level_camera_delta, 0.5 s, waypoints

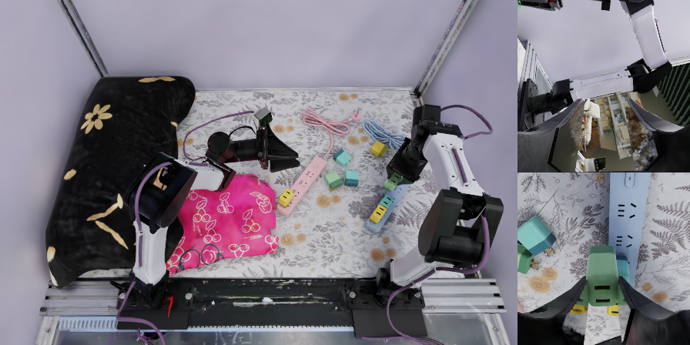R 381 838 480, 12 96 25, 79 7 -61, 27. L 81 715 469, 98 -18 -1, -18 -98 -8, 43. Camera 964, -1 86 51, 100 1 0

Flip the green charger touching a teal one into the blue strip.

R507501493496500499485 L501503502499500501501
